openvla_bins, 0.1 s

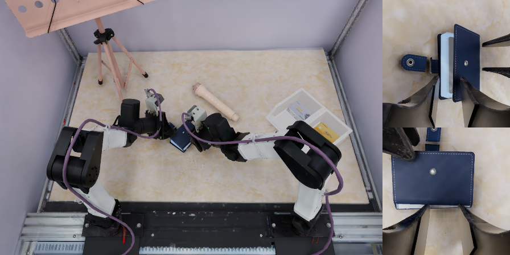R 16 36 1035, -61 -19 77, 65 -68 35, 38. L -77 11 1043, 76 -14 64, 65 22 -73, 30. Camera 962, -3 -48 -87

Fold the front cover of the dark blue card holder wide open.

128 128 128 128 127 128 108 128 129 129 128 128 129 84
